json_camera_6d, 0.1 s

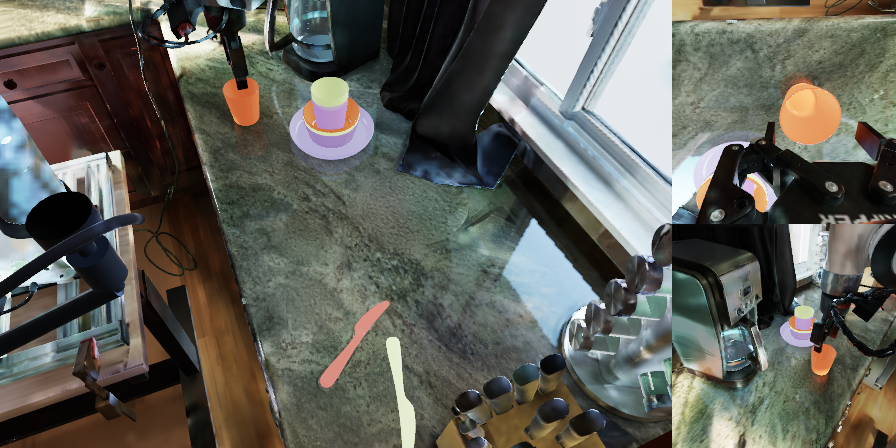R -206 -310 944, 0 60 80, -33 -75 57, 88. Camera 679, -1 -60 -80
{"arm": {"position": [-0.206, -0.310, 0.944], "rotation": [-0.943, 0.267, -0.197, -0.332, -0.755, 0.566], "gripper": 0.088}}

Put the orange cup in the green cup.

{"arm": {"position": [-0.205, -0.296, 0.961], "rotation": [-0.943, 0.266, -0.201, -0.334, -0.753, 0.567], "gripper": 0.088}}
